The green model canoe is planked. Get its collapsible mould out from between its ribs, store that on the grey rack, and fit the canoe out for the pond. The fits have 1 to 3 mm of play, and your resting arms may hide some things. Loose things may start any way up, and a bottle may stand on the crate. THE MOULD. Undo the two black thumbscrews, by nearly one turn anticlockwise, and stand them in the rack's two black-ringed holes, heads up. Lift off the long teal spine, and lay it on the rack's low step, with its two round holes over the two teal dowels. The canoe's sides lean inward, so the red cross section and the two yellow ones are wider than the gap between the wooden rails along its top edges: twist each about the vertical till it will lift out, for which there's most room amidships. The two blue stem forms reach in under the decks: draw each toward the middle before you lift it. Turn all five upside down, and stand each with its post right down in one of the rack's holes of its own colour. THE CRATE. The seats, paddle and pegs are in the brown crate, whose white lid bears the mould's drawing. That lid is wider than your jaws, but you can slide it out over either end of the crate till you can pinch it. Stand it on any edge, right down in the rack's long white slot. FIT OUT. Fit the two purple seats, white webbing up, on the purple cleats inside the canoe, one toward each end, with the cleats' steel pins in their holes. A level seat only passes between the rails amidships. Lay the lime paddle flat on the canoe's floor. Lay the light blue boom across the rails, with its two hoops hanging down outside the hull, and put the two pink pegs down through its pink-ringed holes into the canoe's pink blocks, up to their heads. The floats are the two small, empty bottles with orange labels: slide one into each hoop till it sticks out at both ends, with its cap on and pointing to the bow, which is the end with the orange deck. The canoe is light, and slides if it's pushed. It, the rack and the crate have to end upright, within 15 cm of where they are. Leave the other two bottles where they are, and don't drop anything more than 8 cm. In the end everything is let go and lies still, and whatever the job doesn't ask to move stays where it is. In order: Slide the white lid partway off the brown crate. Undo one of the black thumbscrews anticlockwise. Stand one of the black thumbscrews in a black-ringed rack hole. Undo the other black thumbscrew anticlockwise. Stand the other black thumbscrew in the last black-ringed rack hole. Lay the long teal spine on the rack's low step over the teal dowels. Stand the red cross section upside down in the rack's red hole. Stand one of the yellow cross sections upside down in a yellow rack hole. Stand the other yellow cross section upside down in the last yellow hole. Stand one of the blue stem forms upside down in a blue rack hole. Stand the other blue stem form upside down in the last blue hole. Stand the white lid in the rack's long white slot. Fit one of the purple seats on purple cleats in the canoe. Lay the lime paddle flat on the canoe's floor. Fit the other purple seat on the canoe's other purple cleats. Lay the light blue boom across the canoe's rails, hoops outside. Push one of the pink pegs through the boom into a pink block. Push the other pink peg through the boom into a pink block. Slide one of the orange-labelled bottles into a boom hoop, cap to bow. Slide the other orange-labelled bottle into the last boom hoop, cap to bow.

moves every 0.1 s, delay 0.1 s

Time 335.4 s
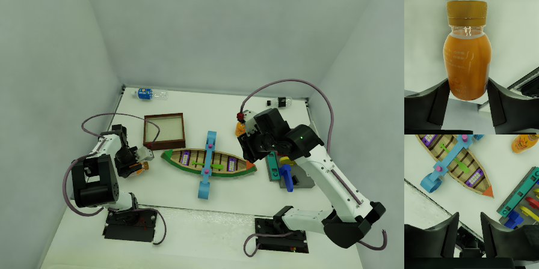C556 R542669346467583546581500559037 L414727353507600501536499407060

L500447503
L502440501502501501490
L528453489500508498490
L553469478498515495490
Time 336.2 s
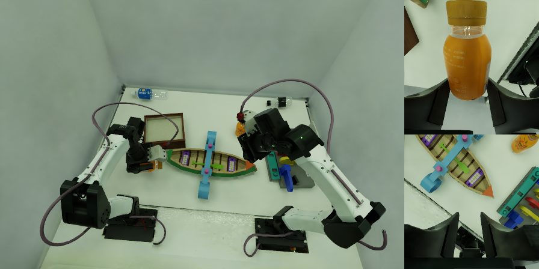C556 R542669346467583546581500559037 L436708349513599504509503400060

L578499468496513491490
L579498471497513491490
L562509481499507492490
L547517491500502493490
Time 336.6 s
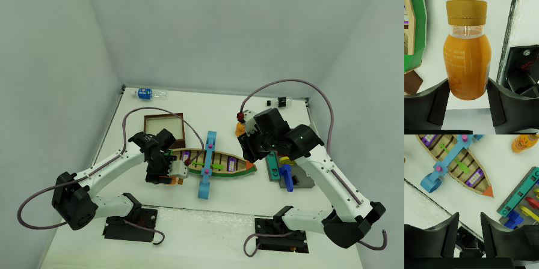C556 R542669346467583546581500559037 L459708337519598495484498401060

L528527501502497494490
L516535503502496496490
L513540504502497497490
L513539506502498496490
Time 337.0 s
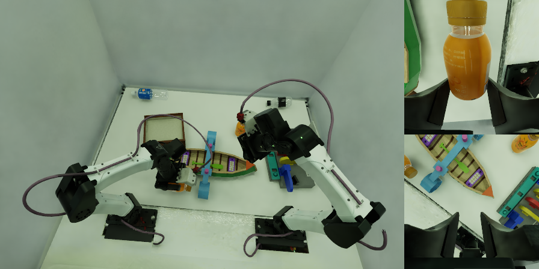C556 R542669346467583546581500559037 L465719334520598493483496402060

L519528507503498496490
L524516507504499495490
L529504506504499495490
L529500504504498496490
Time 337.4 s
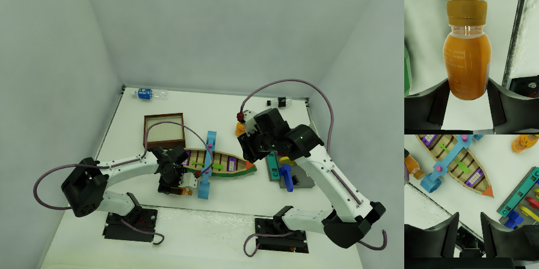C556 R542669346467583546581500559037 L469727334521597493482497402060

L527499503503497497490
L528497504503497497490
L528494507504497497490
L527493508504497496490
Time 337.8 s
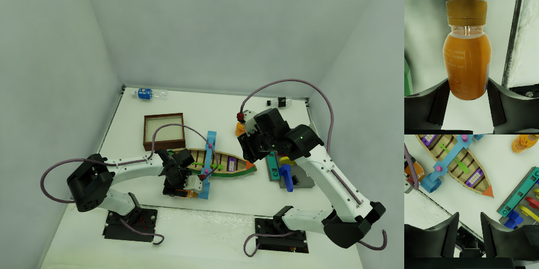C556 R542669346467583546581500559037 L473729332521597492482496402060

L522493509504497497490
L517493509504497497490
L516493510504497496490
L516493510504498496490
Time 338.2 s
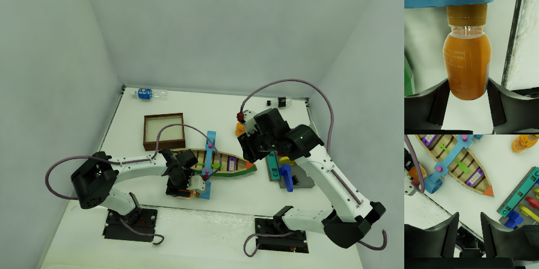C556 R542669346467583546581500559037 L475729332521598492483495402060

L515493510504498496490
L515493510505498496490
L514494509505498496490
L512494508504499496490
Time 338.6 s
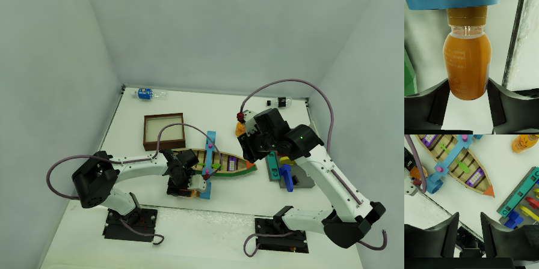C556 R542669346467583546581500559037 L477728333523597494484498401060

L505497504
hold
L496501499
L496501498
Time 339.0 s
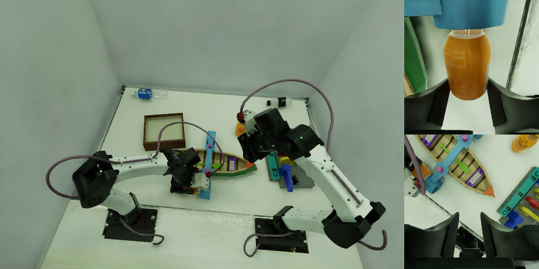C556 R542669346467583546581500559037 L480727334525597497484501401060

L496501498
L496501498
L496501498
L496501498
L497501498
L497501498
L498500499
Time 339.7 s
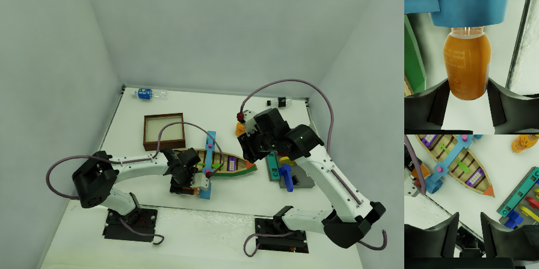C556 R542669346467583546581500559037 L479727334524597496484500401060

hold
hold
hold
hold
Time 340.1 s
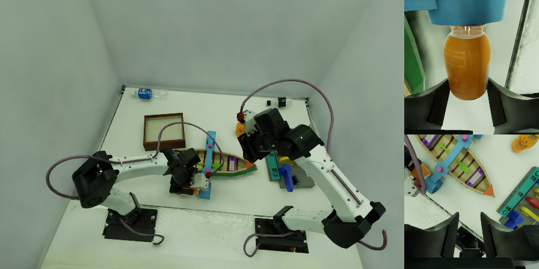C556 R542669346467583546581500559037 L479727334524597496484500401060

L502500499
L503500498500499500490
L505500497500498500490
L506500497500497499490
L508500496500497499490
L509500497500496499490
L510500497500496499490
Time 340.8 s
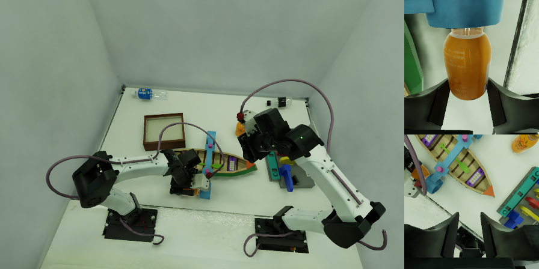C556 R542669346467583546581500559037 L479727333524597496486499401060

L511500498501496499490
L512499500501496499490
L513499501501497498490
L513498502501497498490
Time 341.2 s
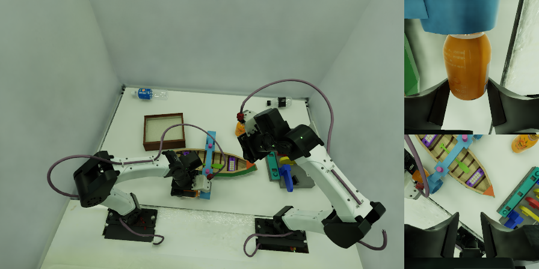C556 R542669346467583546581500559037 L480727331523597495487498401060

L513498503501498497490
L514497503502498497490
L514497503502498497490
L514497503502498497490
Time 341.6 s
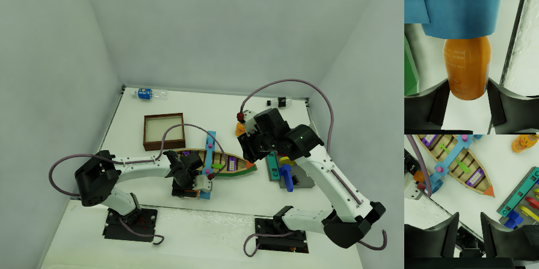C556 R542669346467583546581500559037 L481728331522597496489498401060

L514498503501498497490
L514498503501499497490
L514498503501499497490
L514497503502499497490
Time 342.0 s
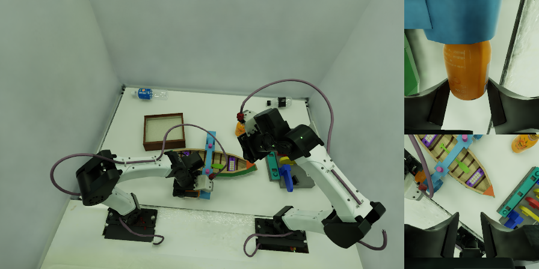C556 R542669346467583546581500559037 L482728331522597496489498401060

L514497502502499497490
L514497503502499497490
L514498503501499498490
L514498503501499498490
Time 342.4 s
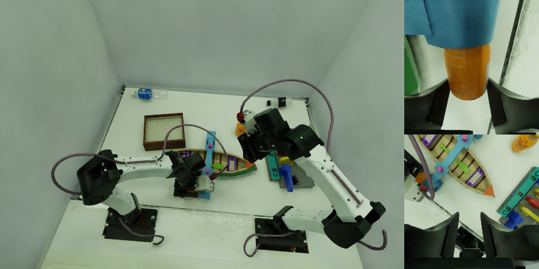C556 R542669346467583546581500559037 L483728331523597496489498401060

L514498503501499497490
L512498502501499497490
L511497503502499497490
L511497503502499497490
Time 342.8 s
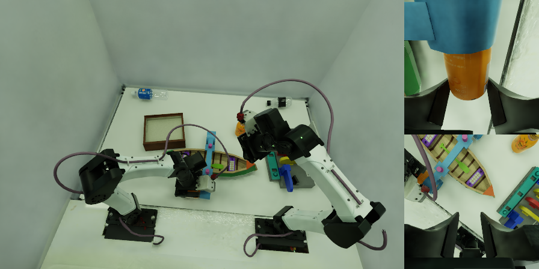C556 R542669346467583546581500559037 L484728331523597496489498401060

L511497503502499497490
L511497503501499497490
L510498503
L506499502
L503500500
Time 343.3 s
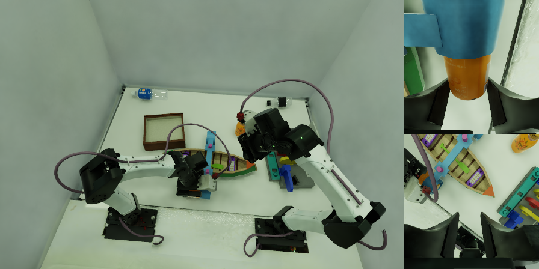C556 R542669346467583546581500559037 L486727332525597497490500401060

hold
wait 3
L501500500
L503500500
L505500500
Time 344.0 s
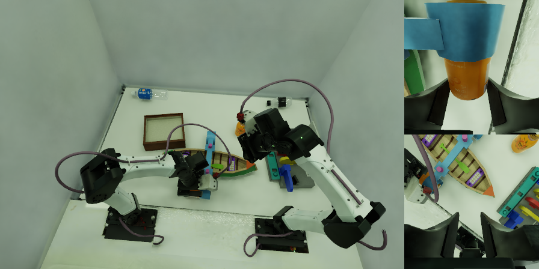C556 R542669346467583546581500559037 L487727331525597497490500400060

L507500499
L508499499
L508499499
L508499500
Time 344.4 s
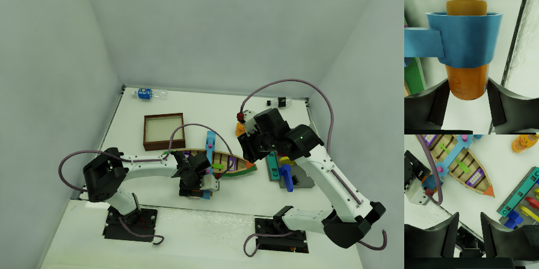C556 R542669346467583546581500559037 L489727331525597497489499401060

L507500500
L507500500
L507500501
L508499501
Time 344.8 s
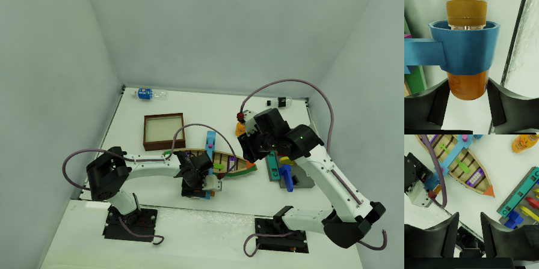C556 R542669346467583546581500559037 L491727331525597496490499401060

L508499501
L508500500
L507500500
L507500500
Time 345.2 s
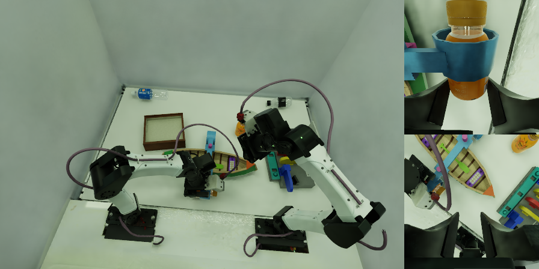C556 R542669346467583546581500559037 L493727331525597496489499401060

L507499501
L505499501
L503499501
hold
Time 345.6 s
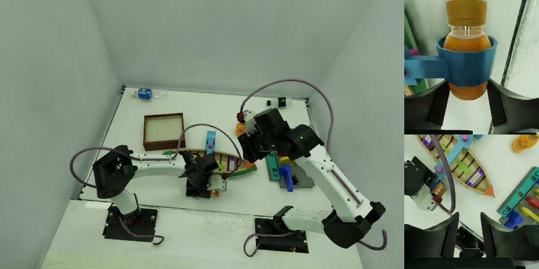C556 R542669346467583546581500559037 L495727331525597497490499401060

hold
hold
L500500500501500500515
L500500500501500500515
L500500500501500500514
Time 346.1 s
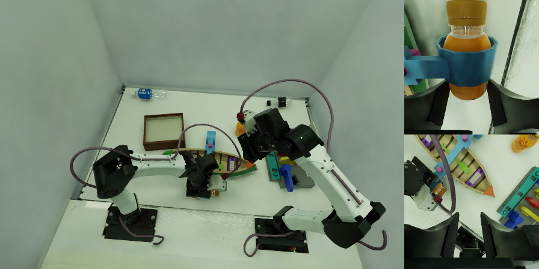C556 R542669346467583546581500559037 L495727331525597497490499401072

hold
hold
hold
hold
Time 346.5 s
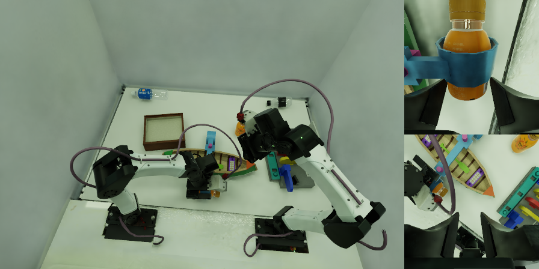C556 R542669346467583546581500559037 L495727331525597497490500401074

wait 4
R500504506502504500500 L499493500
R500509511504507500500 L499486500
R500523528511517500514 L498472500
R501534543517526500514 L498459501500499500500
R502540559525536502523 L493446516502488498495
R499538570531541503514 L486440531504478496495
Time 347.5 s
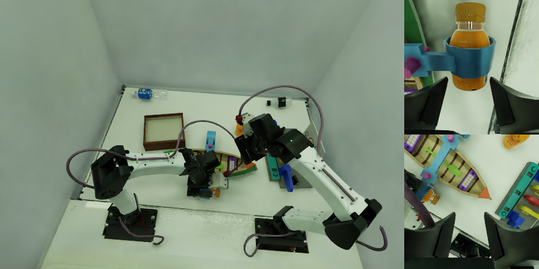C556 R544679351478582553588493547052 L497720332527596499490501400073

R498535579536545505522 L476443550506464495489
R497533583538547505513 L470448564508455493492
R498534584539548505520 L468459572509449492486
R500532582541549506512 L470466575510445490491
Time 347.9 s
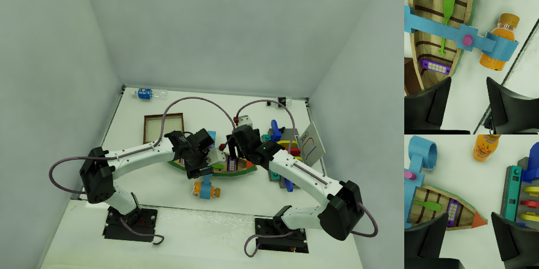C556 R545697370506567574598481509077 L494702347534593516523508403061

R501528577541547506509 L472478580511442489485
R503524571541546506500 L475486585514440486491
R504516558537540506500 L481499591516439484489
R502505551535535506500 L484507595519439483495
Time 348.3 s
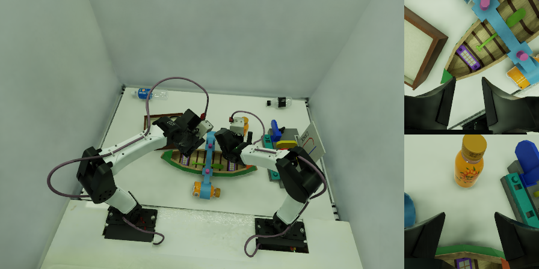C556 R545719392543542580590481461087 L485697372524587544576512436044

R502490539530527506500 L484519591518442484500
R503485528525522505500 L483525586518445485500
R506485516517515504500 L485526572516454487500
R508487508512511502500 L485525560515461489500
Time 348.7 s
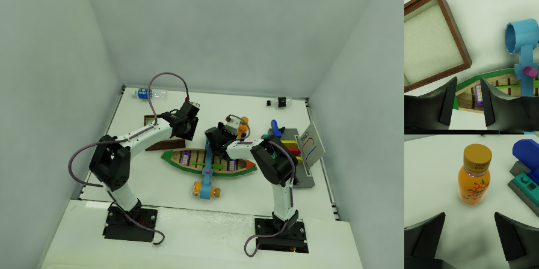C556 R544719402557527578582495442087 L481707394505579561598507483041

R508490503508508500500 L488517545512471491500
R506491502506506500500 L489510534511479493500
R505493502505505500500 L490504523508486496500
R505493502504505500500 L491500516506491498500
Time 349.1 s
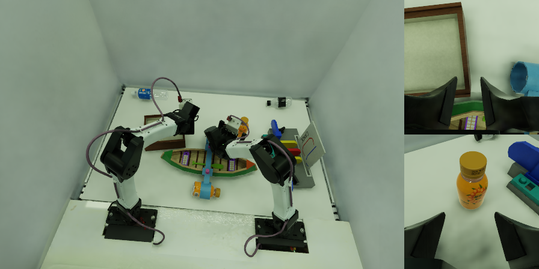C556 R545718402559525577580498440087 L480711404497574568600500504041

R504494502503504499500 L491501510504493500500
R503496502502503499500 L490503508502495501500
R503500500 L490504507502495502500
R502503499 L490504507501496502500
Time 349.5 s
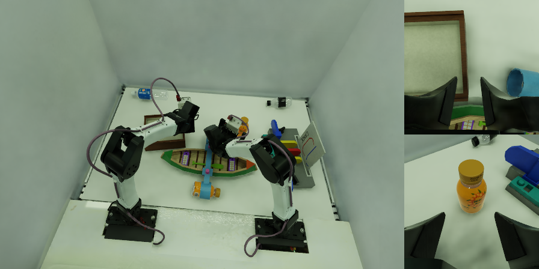C556 R545716403561522576578501437087 L480711405496572569600498507041

R501502499 L491504506501496502500
L493502504
L497500502
hold
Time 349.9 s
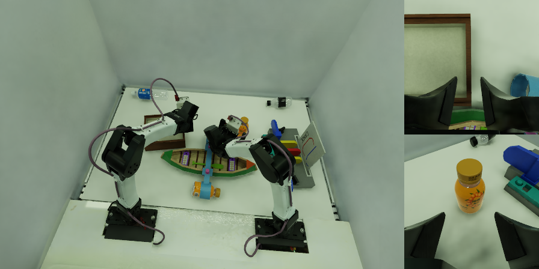C556 R546717403562522575577499436087 L478712407493572569599500511041

hold
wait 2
R503500504 L501504499
R506501508501498501500 L501508499
R510501514 L500513499
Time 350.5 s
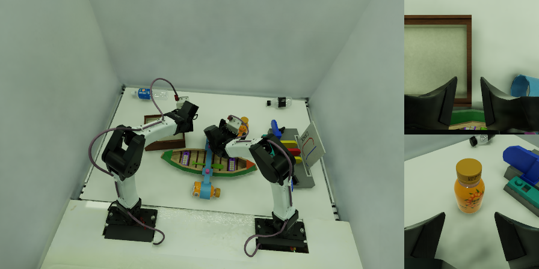C556 R547717403563522575577499436087 L478712407492571570599500511041

R512503518501496501500 L500519498
R511508516500495500500 L499523497
R509512513498495499500 L498523497
R505513512498495499500 L498520498
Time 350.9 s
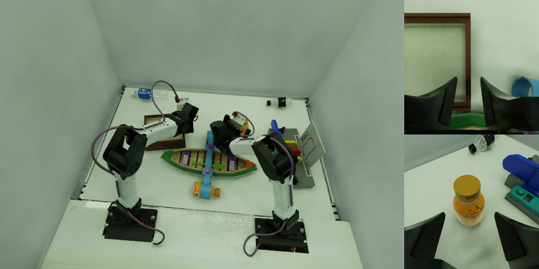C556 R552715409563520575576502435087 L478716407492571570599500511041

R504512511498495499500 L499518498
R504510511498495500500 L499513498
R505509512499495500500 L498510498
R504508512499495500500 L498507497
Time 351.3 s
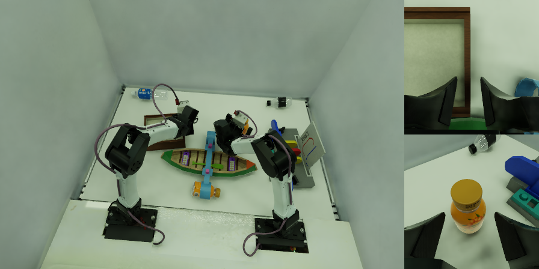C556 R554717412563520575576501435087 L478719407493571570599499511041

R503507511499496500500 L498506497
R499506508499496500500 L497507496
R496504505499496501500 L497507496
R494501504500495501500 L497506496
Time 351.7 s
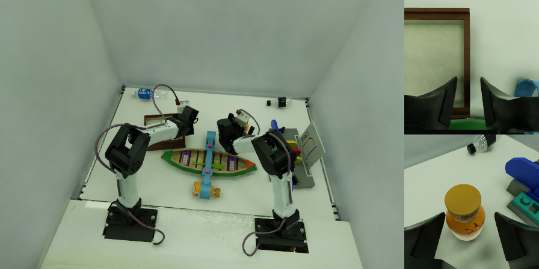C556 R557719414563521575576499435087 L478719407493571570599499511041

R494500504501496501500 L498504497
R494500504501496501500 L499502499
R494501503501496501500
R495502502500497501500
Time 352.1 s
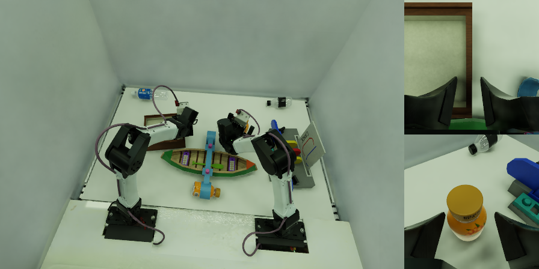C556 R556719414562520576577500437087 L478720407492571570599500511041

R497502501
R498503499
R499503499
R500503499
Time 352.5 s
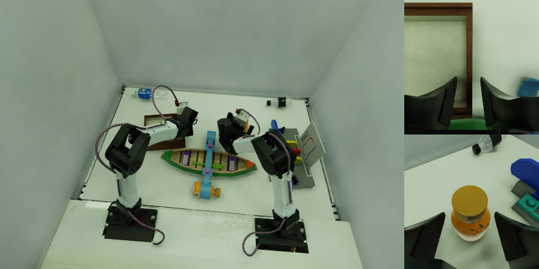C556 R555719415560521577579501438087 L478720407492571570599500511041

R500502499
hold
hold
hold
R500500499500500500460 L501500500500500499460
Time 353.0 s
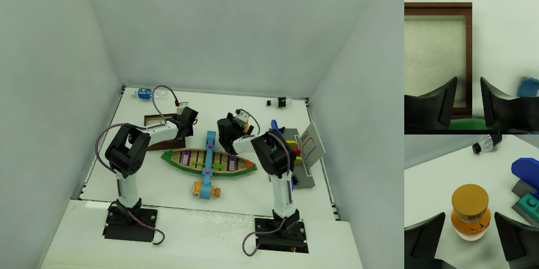C556 R555719415560521577579501438087 L478721407492571570599500511041

R500500499500500500460 L500500500500500499460
R501500499500500500460 L500499500500500500474
R501500499500500500460 L500499500500500500491
R501500499500500500460 L500499500500500500490
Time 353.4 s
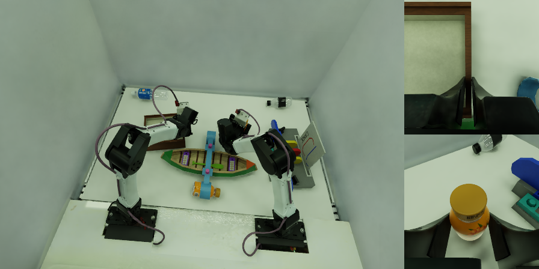C556 R555719415560521577579501438060 L478721407493571570599499511010

R500500499500500500460 L500499500500500500490
R501494499 L496499501
R501489499 L493499502
R501475499500499500490 L489500503
R501462499 L485499504
R501448499 L482499505
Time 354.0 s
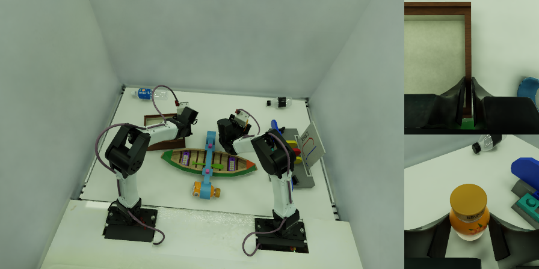C556 R555719415560522577579499439060 L478721407494572569599499510010

R500438500 L478499506
R499444502 L474499507
R498453504 L471499508501498502490
R499468503 L469499508501497503490
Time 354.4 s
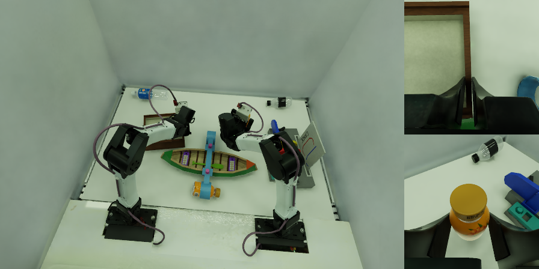C556 R556706414560521577579500439060 L477721408498572569600496508011

R500478502 L467499508501497504490
R499479502 L467499507501496505490
R499478503 L466499507501496505490
R498477504503500502490 L466499506501496505490
